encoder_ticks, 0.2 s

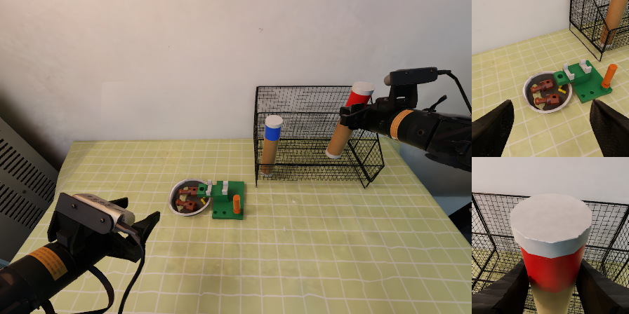R joints 2 77 -51 -83 -2 81, 425 -248 276, 90 13 -41, 14 -99 0, 41. L joints -27 28 -17 6 21 -6, 202 216 209, 82 -30 -49, -38 -92 -6, 68. Camera 20 22 548, 69 2 -73, 1 -100 -2
2070,2929,1463,1107,2022,2965,41,1739,2372,1852,2119,2290,1974,68

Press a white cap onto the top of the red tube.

2056,2947,1494,1354,1978,2707,0,1739,2372,1852,2119,2290,1974,68
